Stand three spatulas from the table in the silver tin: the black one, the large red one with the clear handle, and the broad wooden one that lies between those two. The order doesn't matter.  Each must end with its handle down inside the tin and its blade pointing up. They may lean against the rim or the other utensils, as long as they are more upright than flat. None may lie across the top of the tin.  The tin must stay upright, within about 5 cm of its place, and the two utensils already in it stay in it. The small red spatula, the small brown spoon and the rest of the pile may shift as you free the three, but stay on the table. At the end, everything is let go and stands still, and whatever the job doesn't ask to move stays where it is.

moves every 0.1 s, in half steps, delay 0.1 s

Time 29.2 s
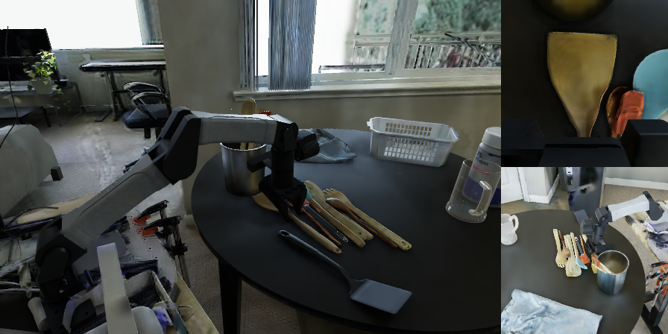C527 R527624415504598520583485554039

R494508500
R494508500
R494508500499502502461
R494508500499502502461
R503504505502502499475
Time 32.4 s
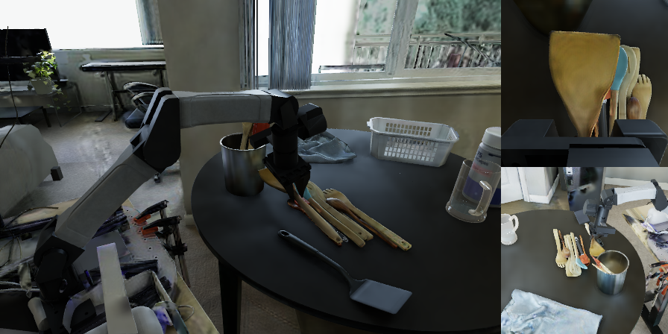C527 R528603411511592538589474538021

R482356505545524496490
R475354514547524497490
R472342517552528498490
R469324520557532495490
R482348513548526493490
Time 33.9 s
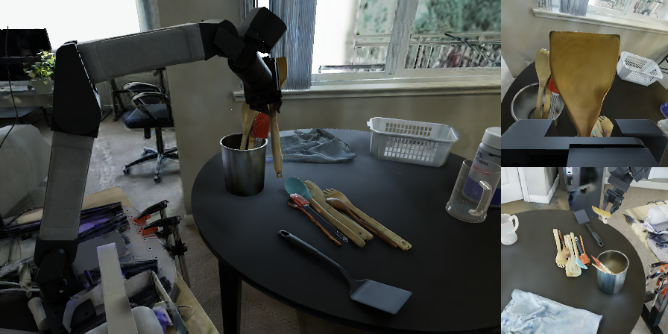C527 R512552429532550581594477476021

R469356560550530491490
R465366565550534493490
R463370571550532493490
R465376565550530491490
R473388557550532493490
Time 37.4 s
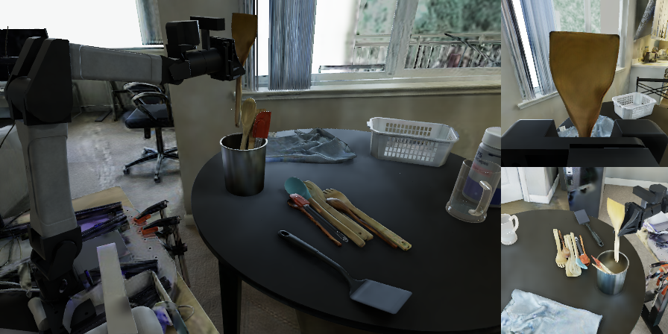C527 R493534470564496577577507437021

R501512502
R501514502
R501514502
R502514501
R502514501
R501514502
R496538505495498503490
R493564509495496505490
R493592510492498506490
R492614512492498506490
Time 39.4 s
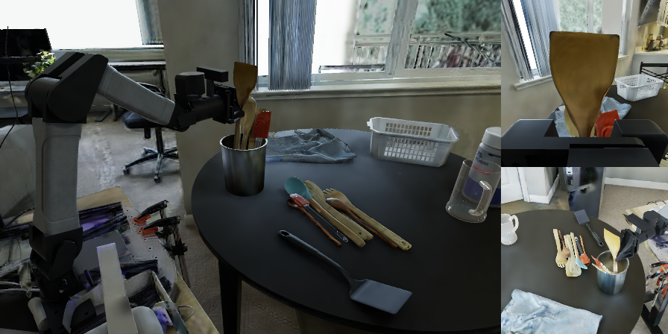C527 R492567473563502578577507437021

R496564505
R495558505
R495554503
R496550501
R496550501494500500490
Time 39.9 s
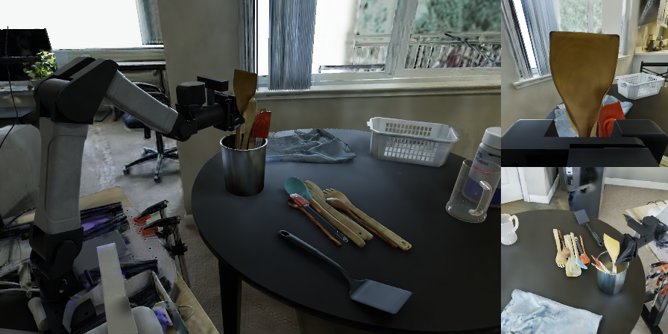C527 R492572473563501578578507437021

R494556500494502500490
R494560500492502500490
R494558498492502500490
R494552498491500502490
R495544496494500500490
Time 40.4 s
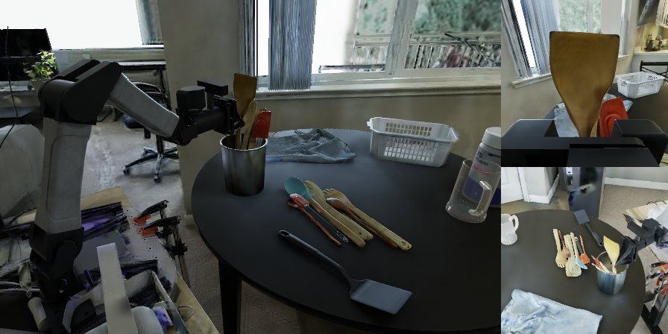C527 R492575474563501577577507437021

R495538496494500500490
R494540498494500500490
R495540496494500500490
R496536499494500500490
R496526499
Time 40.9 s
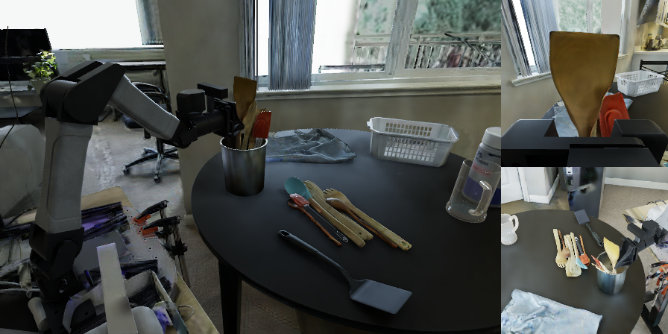C527 R492578474564502577577506436021

R498508499
R500494500
R500492500
R500494500
R500496500
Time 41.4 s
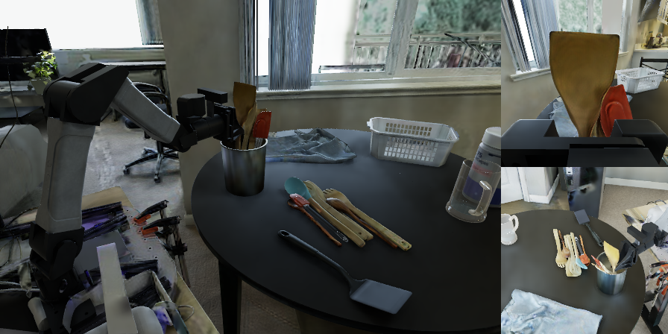C527 R491581474564503577577505436021

hold
hold
R500498500500500500519
R500498500500500500519
R500498500500500500518
hold
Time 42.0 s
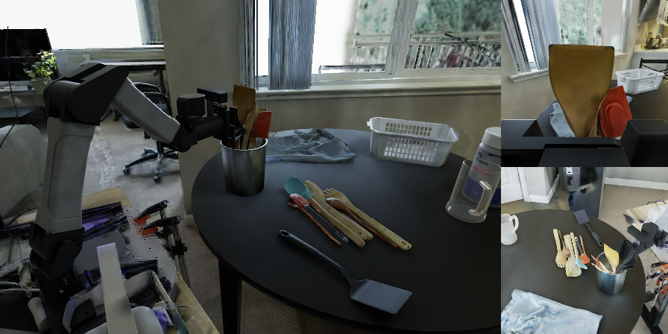C527 R491580474564502577577505436040

hold
hold
hold
hold
hold
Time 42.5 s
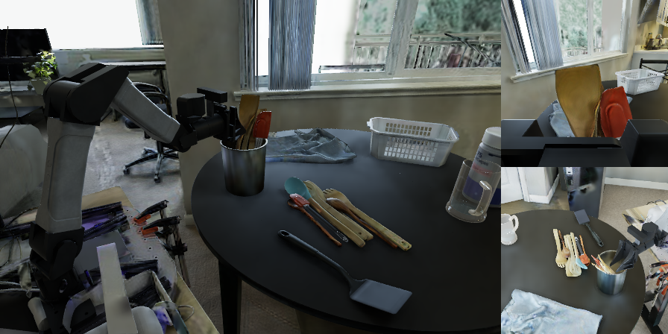C527 R491580474564502577577505436038

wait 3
R493480490501500498500
R485458479505500497500
R469450456504500499500
R455440437506502502500
R451438430505504504500
R472450423506510514500
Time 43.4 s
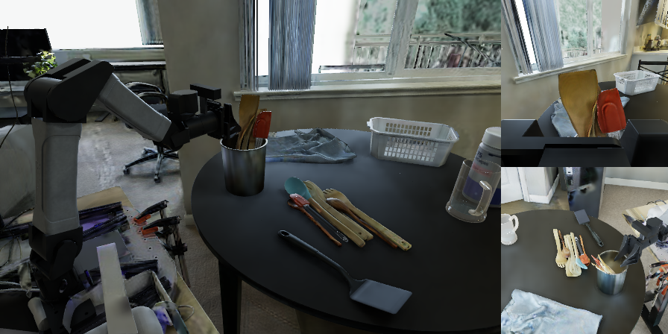C527 R487575467564501577577505436038

R490470416506514523500
R505488408503520532500
R510506428500516529500
R522512423500518531500
R523516419501518534500
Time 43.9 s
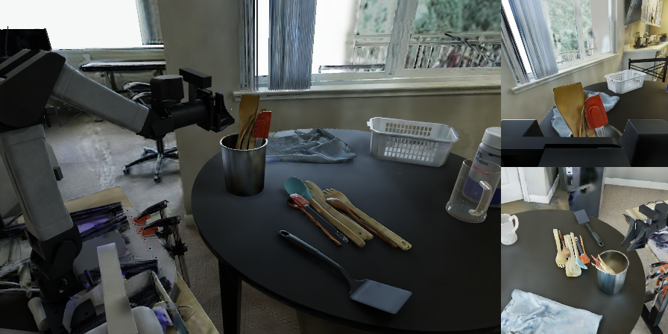C527 R485565455569503572571514431038

R527518406502520538500
R528512400504522538500
R527510404506520537500
R524516409506518539500
R523520413506516539500
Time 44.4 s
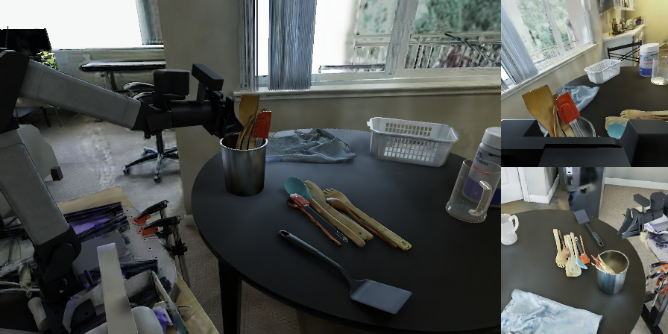C527 R493564437579514560556526421038

R523518417507514540500
R522510423510514538500
R527500429512514537500
R528492431515514533500
R527488435516512532500
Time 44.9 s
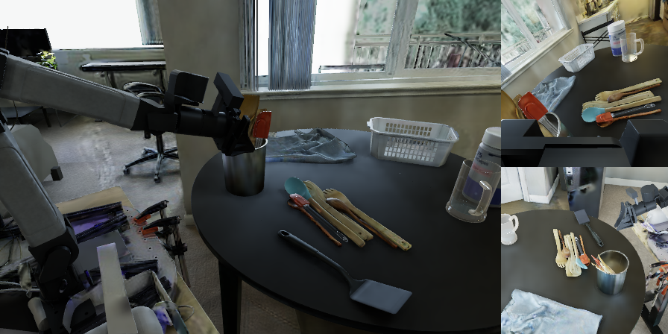C527 R501570419582531548536537414038

R529498435514512533500
R530508438513514535500
R532516445513512535500
R537534444512514539500
R537544442513514541500
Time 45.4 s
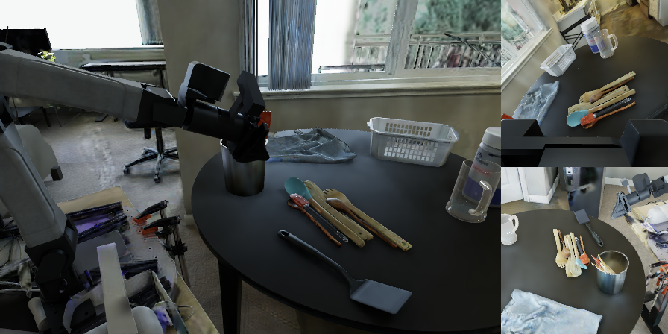C527 R509568405583539539520545413038

R534540445514514539500
R536538448514516537500
R538536448514516537500
R536536454515516535500
R538542453515518535500
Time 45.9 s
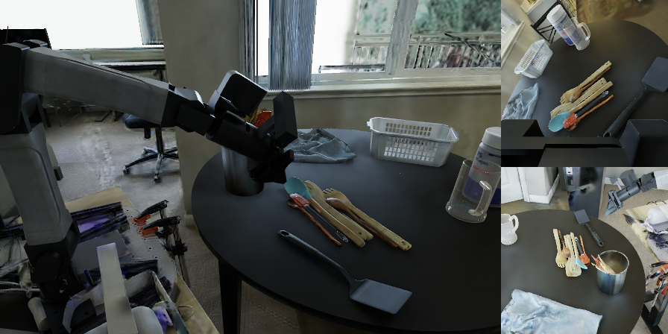C527 R518576392578554530499550413038

R538548453514520537500
R537544457515518535500
R539548457515520535500
R538552455516522538500
R536550462515520535500
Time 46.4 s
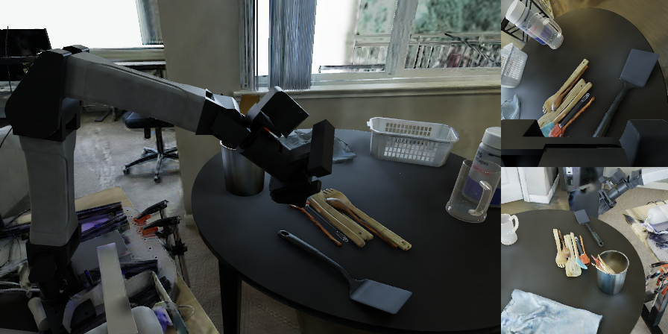C527 R528585381571567522478551416038

R536556462517522536500
R535562464516524538500
R532556468515522535500
R534562468515524535500
R530564469514524537500
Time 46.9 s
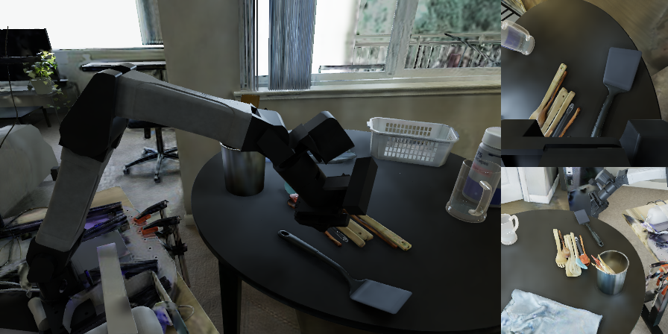C527 R539595373560578517459548423038

R527562472515524535500
R520560474514524533500
R508554479512522530500
R507546483511520528500
R506538485510518524500
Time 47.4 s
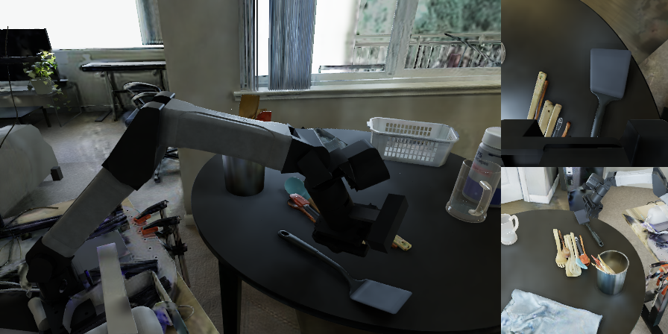C527 R546606369548587514442543431038

R504532485509516519500
R501532484507514519500
R501530484506514516500
R502530484506514516500
R500532485506514516500
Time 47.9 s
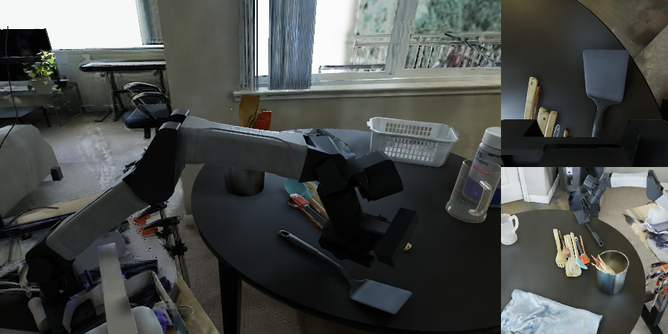C527 R549609368542590514436540435038

R502530486506514516500
R498526485506512514500
R494522484505510512500
R490518485506508510500
R494516486504508507500
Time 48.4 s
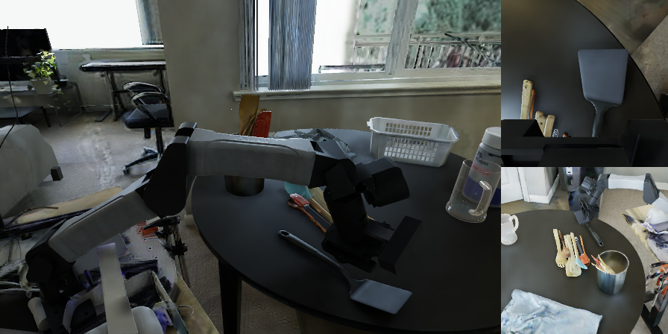C527 R550612368539591514432538437038

R496516486504508507500
R495516488504508507500
R497514489502506507500
R498512493503504505500
R501506498
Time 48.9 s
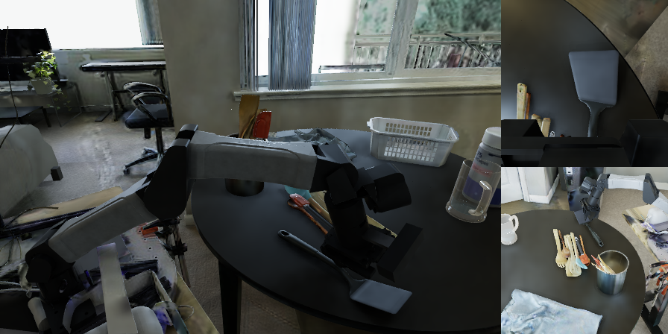C527 R549613366537592513429537439038

hold
R503496505
R503494505
R503496505
R501498504
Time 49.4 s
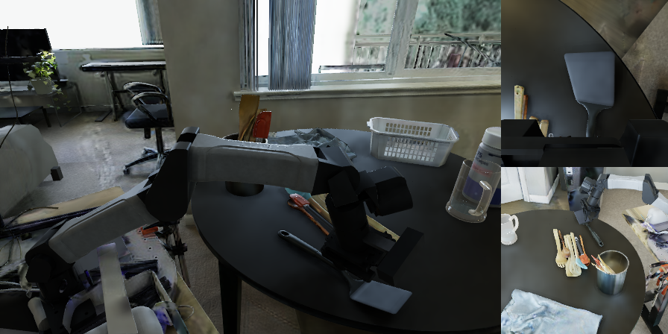C527 R549614366536592513428536440038

R501498504
R501498504
R501498504
R501498504
hold
R494514507499500504500
R489526509500498506500
R487536509499498510500
R486536506499500510500
R486542506499500510500
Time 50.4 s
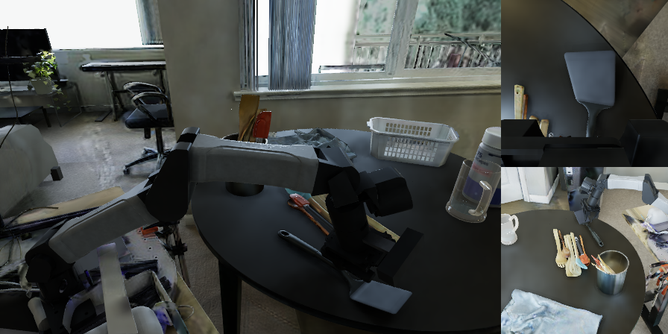C527 R549615366535593514428536440038

R486534506499500510500
R486532506499500510500
R486538506499500510500
R486532506500500508500
R488528507500500508500
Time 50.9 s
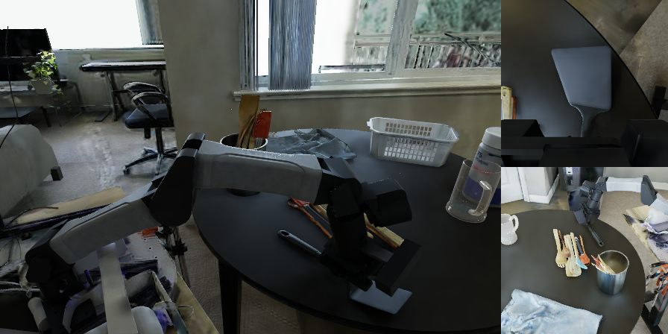C527 R548619366532594514427534440038

R488528507500500508500
R488526505500498508500
R488524505500498506500
R490516506
R492508506
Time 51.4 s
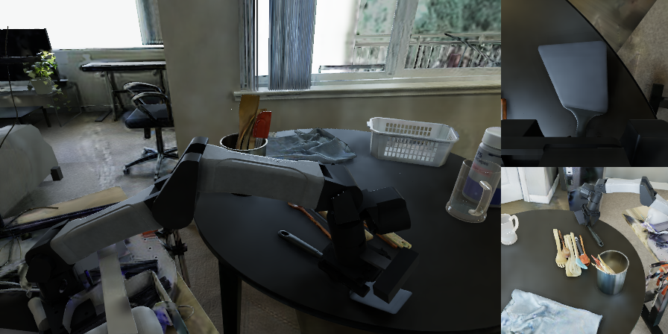C527 R547623366529595514426532441038

R493506504
R493508504
R495506505
R495504505
R495504505
R495504505
R496504505
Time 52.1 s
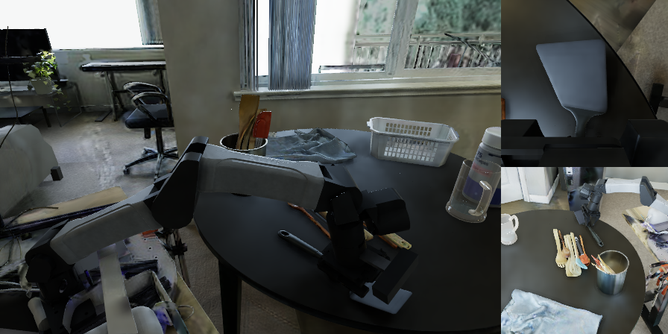C527 R547623366529595514426532441038

R495504505
R495504505
R497504503
R497504503
R497504503
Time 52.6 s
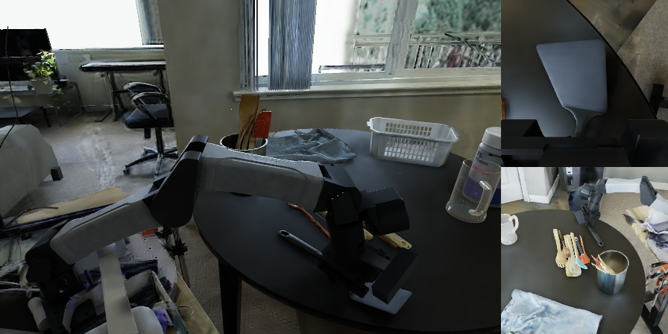C527 R547623366529595514426532441038

R497504503
R497504503499500504461
R497504503499500504461
R500502500499500502475
R502500492498502499485
R505500489499502498486
